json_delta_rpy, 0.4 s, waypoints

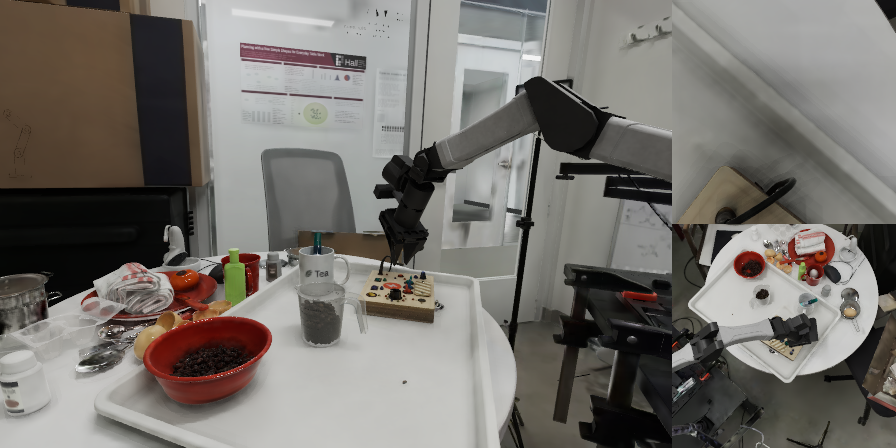R 522 -306 75, 37 -38 -85, -71 -70 0, 30. Camera 354 480 313, 39 -90 -19, -92 -40 2

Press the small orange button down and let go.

{"arm": {"position": {"x": -0.3, "y": -0.6, "z": -12.1}, "rotation": {"roll": 0.0, "pitch": -0.1, "yaw": 0.0}, "grip": 0.39}}
